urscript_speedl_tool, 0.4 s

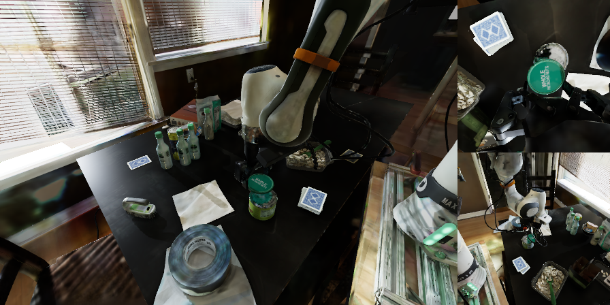R 78 445 452, 3 100 -2, -83 1 -56, 87. Camera 523, -1 59 81, 100 3 0

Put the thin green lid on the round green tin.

speedl(in_tool([0.043, 0.016, 0.020, 0.00, -0.01, 0.00]), a=5)
rq_move(119)
